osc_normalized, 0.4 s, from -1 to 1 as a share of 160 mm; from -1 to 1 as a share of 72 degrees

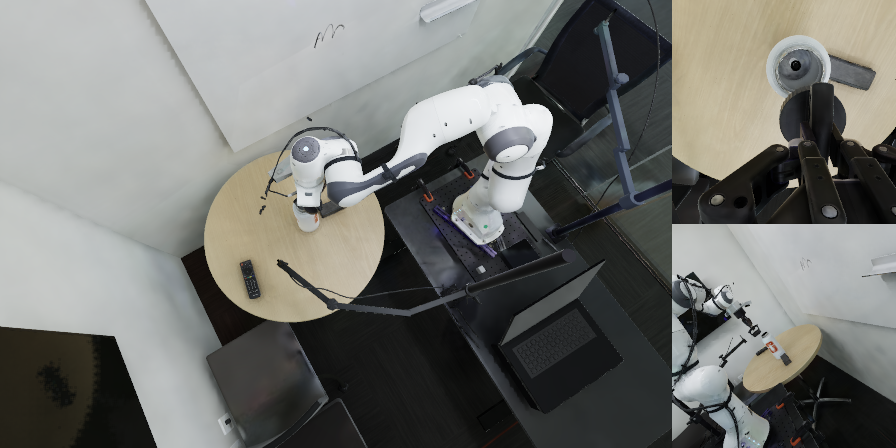R 573 -269 321, 2 -4 -100, -97 -24 -1, 17. Camera 715 140 1384, -15 -26 -95, -86 50 0

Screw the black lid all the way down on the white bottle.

[0.045, -0.145, -0.126, 0.002, 0.004, 0.019, 1.00]
